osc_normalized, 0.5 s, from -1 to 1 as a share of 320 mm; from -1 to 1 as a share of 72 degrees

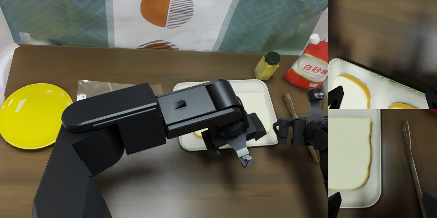R 402 -307 81, 52 2 -85, 4 -100 0, 99. L 355 -142 74, -17 -41 -89, -27 89 -36, 99. Camera 138 115 760, 42 -9 -90, -4 -100 8

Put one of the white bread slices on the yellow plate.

[0.000, 0.000, 0.000, 0.000, 0.000, 0.000, -0.98, 0.082, 0.124, -0.034, 0.232, -0.048, -0.121, -1.00]
